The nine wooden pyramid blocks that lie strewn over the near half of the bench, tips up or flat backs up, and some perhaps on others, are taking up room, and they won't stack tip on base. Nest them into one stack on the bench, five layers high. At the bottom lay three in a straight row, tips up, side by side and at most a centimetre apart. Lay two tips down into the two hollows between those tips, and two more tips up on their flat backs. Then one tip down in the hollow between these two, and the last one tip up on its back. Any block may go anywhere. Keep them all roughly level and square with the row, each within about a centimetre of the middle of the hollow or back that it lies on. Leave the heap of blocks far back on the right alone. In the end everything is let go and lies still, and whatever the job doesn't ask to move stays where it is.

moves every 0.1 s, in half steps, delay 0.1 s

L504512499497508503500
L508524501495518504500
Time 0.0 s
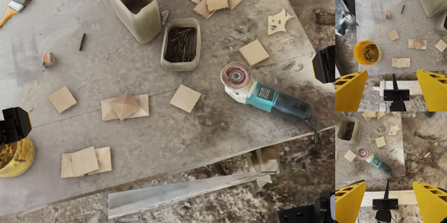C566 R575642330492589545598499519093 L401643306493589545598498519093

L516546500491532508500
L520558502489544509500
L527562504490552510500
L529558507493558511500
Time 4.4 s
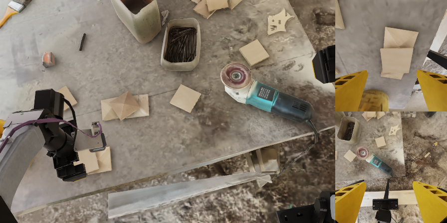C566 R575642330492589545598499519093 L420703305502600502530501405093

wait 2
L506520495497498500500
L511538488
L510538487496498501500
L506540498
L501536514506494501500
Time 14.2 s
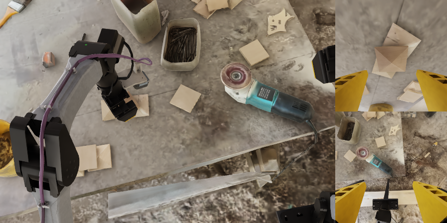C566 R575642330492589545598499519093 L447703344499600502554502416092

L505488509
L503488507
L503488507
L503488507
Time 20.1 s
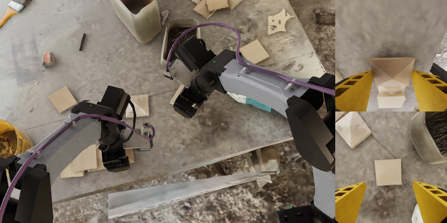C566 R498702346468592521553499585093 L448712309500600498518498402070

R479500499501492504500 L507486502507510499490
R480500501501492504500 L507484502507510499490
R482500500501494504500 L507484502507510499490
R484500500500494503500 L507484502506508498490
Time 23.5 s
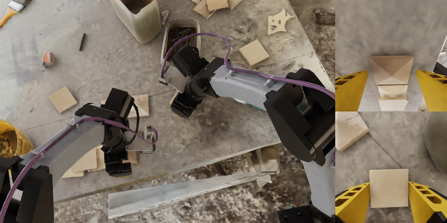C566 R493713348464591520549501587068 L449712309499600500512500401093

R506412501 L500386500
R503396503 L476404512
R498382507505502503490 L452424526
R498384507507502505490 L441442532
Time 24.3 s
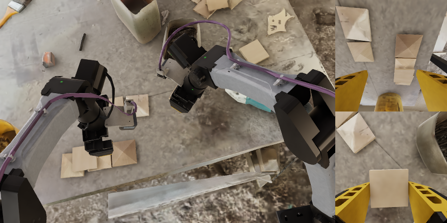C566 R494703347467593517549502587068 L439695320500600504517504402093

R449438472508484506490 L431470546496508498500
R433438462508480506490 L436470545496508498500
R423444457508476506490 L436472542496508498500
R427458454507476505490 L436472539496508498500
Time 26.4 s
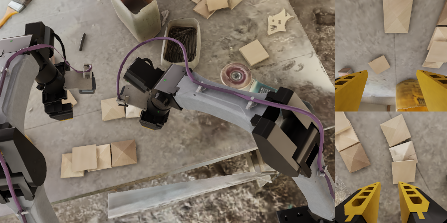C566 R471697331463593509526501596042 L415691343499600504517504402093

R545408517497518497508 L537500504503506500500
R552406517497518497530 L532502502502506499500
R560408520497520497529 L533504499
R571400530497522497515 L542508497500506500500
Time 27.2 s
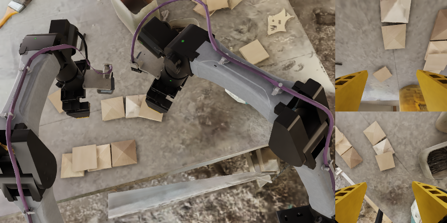C566 R484682342469595510543504590092 L427691345499600505509505401093

R570448529499516498500 L533514493
R569446531500516500500 L536516494497506500500
R569448531503514500500 L536520494497506500500
R577450535502514499500 L542522494496506501500
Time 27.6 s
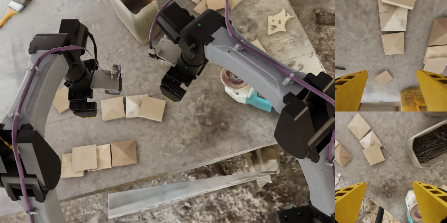C566 R494682348473596510552506585092 L432691345499600505505505400093

R563452526503512500500 L533520493494506499500
R566450531503512500500 L535522495494506499500
R569454531503510500500 L535522495494506499500
R577454538500512500500 L542520497497506500500
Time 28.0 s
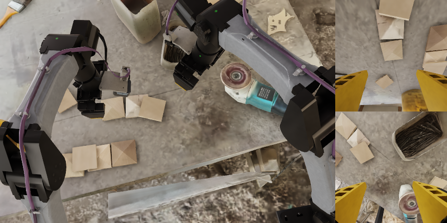C566 R504680355475596512560506580092 L437693344499600504501504400093

R563460526500508500500 L537516498
R564468528499510498500 L538516500497506500500
R564482525495510497500 L537518501497506500500
R572486532493510495500 L541520500497506500500
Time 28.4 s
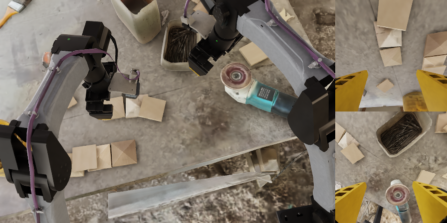C566 R513677362476596515566505575092 L443694343499600503498503400093

R559494525492508496500 L535512502
R565506527489510493500 L538506505502504499500
R564510525487510493500 L539506507502506499500
R572506532487512493500 L545510507500506497500
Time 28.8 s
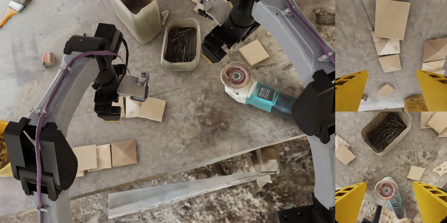C566 R523675368478596516571505570092 L448696343499600502494502400093

R558506520489508493500 L535510505
R564520518488510494500 L537510504499506498500
R564532515487512493500 L540510501499506498500
R568540527487514493500 L548510502499508498500
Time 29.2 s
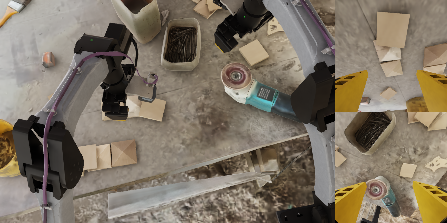C566 R531676375480597516576505565092 L453697343500600502491502400093

R551534518489510493500 L538510500497506500500
R550546514489512493500 L537510498497506500500
R543556509489512493500 L536510497496506498500
R543570512489514493500 L539510494494506499500
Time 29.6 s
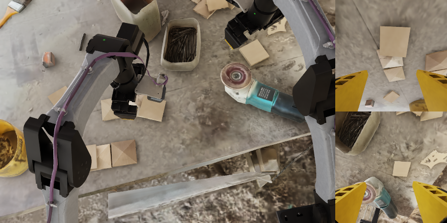C566 R539682379483598513581506559092 L459698344500600503487503401093

R533560515494512492500 L535510492494506499500
R535556521497514493500 L531510488493504501500
R532554520496514495500 L524510485493504501500
R528554516495514494500 L521508488493502501500
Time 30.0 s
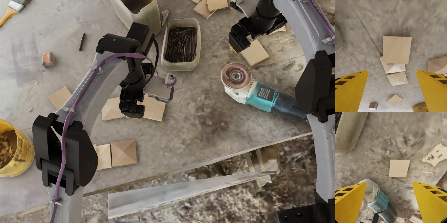C566 R543690381485598511583506555092 L465699345500600504483504401093

R527552514493512495500 L520508486493502501500
R523546510493512495500 L517508486493502501500
R521540506495510497500 L514508486491502502500
R521536504495510497500 L513508487490502500500
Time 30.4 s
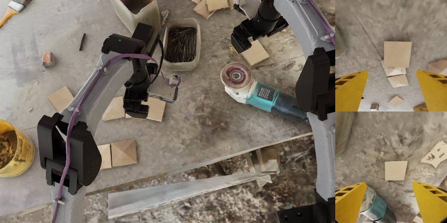C566 R545695383486598511585506552092 L467699345501600505482505402093

R521534504493508495500 L513508487491502502500
R521532504495508494500 L510508484490502500500
R521534504493508495500 L510508481490502500500
R518526503496508495500 L509506482493502501500
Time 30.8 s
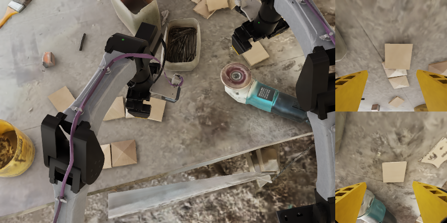C566 R546697384487599510586507550092 L468700346500600504482504402093

R518524500495506497500 L507506484493502501500
R516520497495506497500 L506506485493502501500
R515520496495504497500 L505506483493500501500
R513520494495504497500 L503506485493500501500
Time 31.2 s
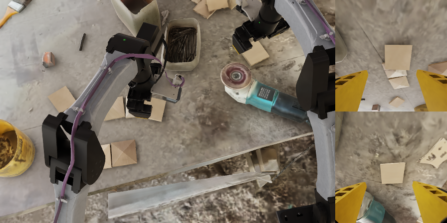C566 R546698385487598511587506549092 L469700345500600504481504402093

R513520494493504495500 L503506485493500501500
R512516496495504497500 L503506485493500501500
R509510498 L503506487493500501500
R505504496 L501506492494500499500
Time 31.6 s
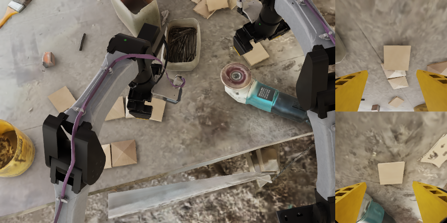C566 R548701384488599509588506547092 L469700344500600503481503402093

L501506494
hold
hold
hold
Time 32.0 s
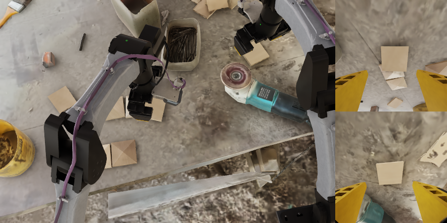C566 R548701384489599509588506547092 L469701343500600501481501402093

hold
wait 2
L503526495497502500500
L508552491494502499500
L505568491494502499500
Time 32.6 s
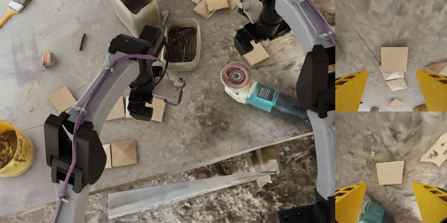C566 R548701384489599509588506547092 L469702342500600499481499402093

L503570500
L505554509
L504538515507502497500
L505524516507502497500
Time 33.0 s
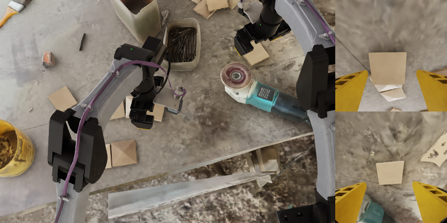C566 R548701384489599509588506547092 L469711340499600495481495402093

L504516515506502498500
L503512513506502498500
L503512510
L503512510
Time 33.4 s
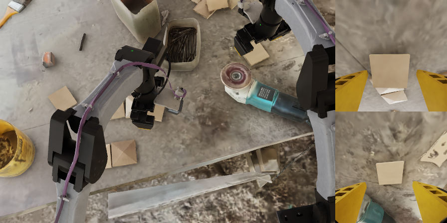C566 R548701384489599509588506547092 L469711341500600496481496402093

L502512509
L501510507
L499508506
L500506503
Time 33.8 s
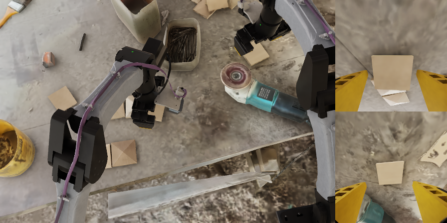C566 R548701384489599509588506547092 L470712342501600498481498402093

L497504500
L497504500498502501460
L497502500500502500460
L499500498500502500460
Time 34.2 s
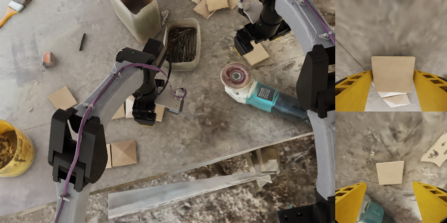C566 R548701384489599509588506547092 L470713342501600498480498402068

L500500500500500500460
L502484499500500500460
L504466499500500500460
L510440500
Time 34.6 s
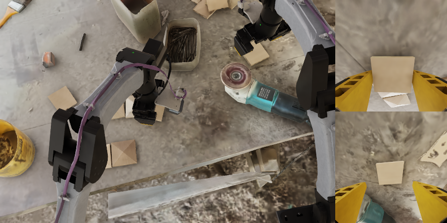C566 R548701384489599509588506547092 L470713342501600498480498402068

L514414499
L516402495
L516406485
L488442453491492502490
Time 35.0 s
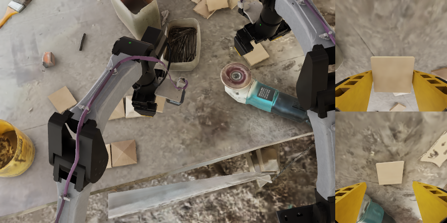C566 R548701384489599509588506547092 L472702345503600503479503402068

L459474428490484498490
L442488416491480495490
L448462442510476487490
L452446472525472480490
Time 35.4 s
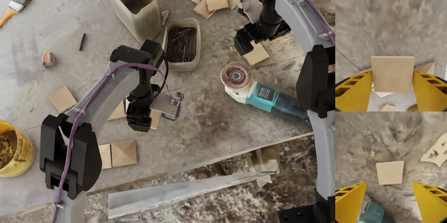C566 R548701384489599509588506547092 L465705330499599489483489402068

L453450477525470480490
L453462474523470481490
L452474469520470481490
L452476467519472482490
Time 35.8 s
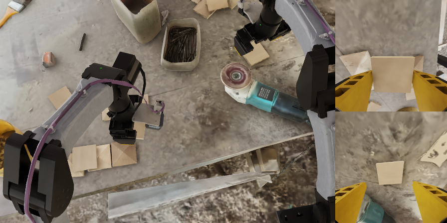C566 R548701384489599509588506547092 L457703322506600494493494400068

L451474468520472481490
L454472473522474482490
L459474474520476484490
L471472487519480485490
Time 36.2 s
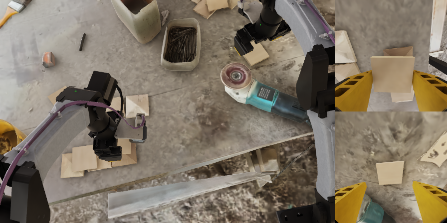C566 R548701384489599509588506547092 L446704312512599498505497400068

L482484497517484486490
L488492502515486490490
L490496500514488491490
L493492503514490491490
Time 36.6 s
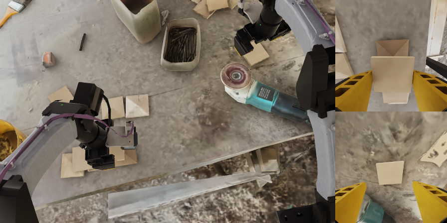C566 R548701384489599509588506547092 L443707309515599500510498401068

L494486508516490492490
L493484511516490492490
L493484511515490493490
L493484511513492494490
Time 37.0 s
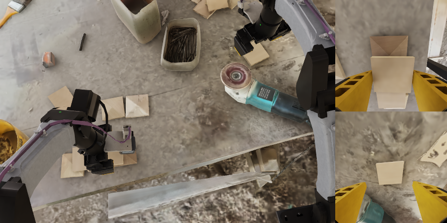C566 R548701384489599509588506547092 L441710307517599501513499401068

L494484508513492494490
L496480508513492494490
L499476511513494494490
L500472516513494494490
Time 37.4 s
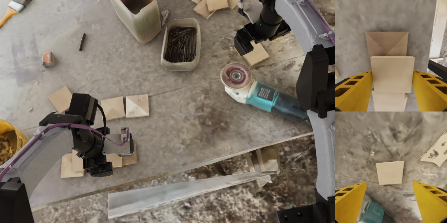C566 R548701384489599509588506547092 L440711306517598501514499401068

L501472517513494494490
L501472514512494496490
L500472513512494496490
L502476512510496497490
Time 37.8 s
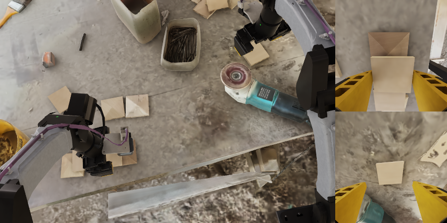C566 R548701384489599509588506547092 L440710307518598504515501401068

L501486507506496498490
L500496503
hold
hold
